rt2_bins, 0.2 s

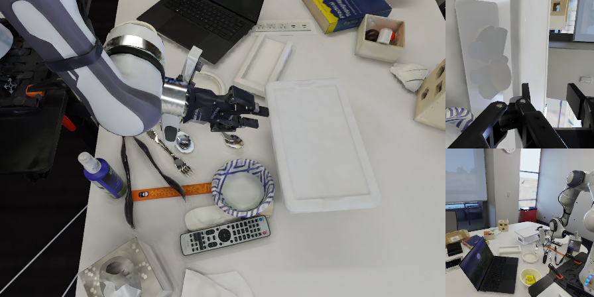R 636 -218 164, 94 -3 -34, 34 -1 94, 45. Camera 537 -553 689, 3 45 -89, 100 -6 0

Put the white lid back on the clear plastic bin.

0 128 128 131 128 128 128 124
